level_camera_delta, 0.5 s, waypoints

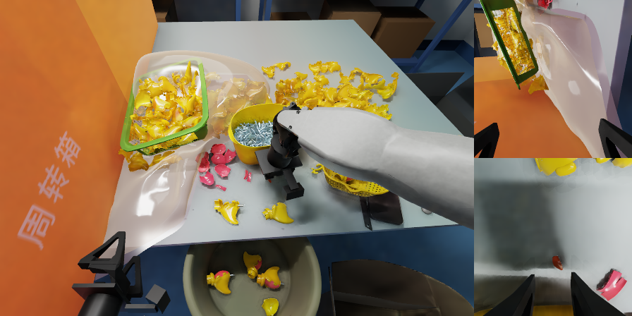R 105 509 305, -3 100 8, -96 -1 -27, 31. L -215 458 93, 0 32 95, 1 95 -32, 89. Camera 537, 1 82 58, 100 -1 0

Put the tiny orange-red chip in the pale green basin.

R500504496499499500501 L500500500500500500501
